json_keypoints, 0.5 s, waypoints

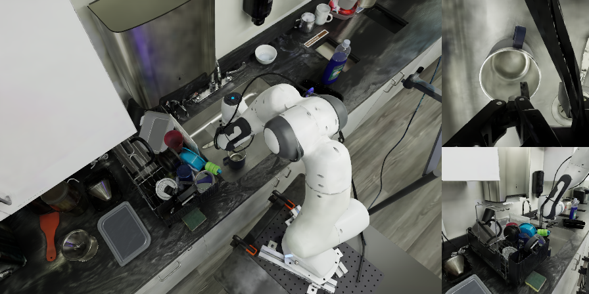R 509 -169 16, -1 -1 -100, 99 -15 -1, 34. Camera 98 344 1251, 31 -33 -89, -74 -67 -1
{"arm": {"points": [510.1, -167.6, 136.0, 482.2, -164.7, 16.2, 536.0, -172.7, 15.8]}}

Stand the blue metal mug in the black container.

{"arm": {"points": [514.1, -173.3, 117.5, 487.5, -168.9, -2.5, 540.6, -178.2, -2.5]}}
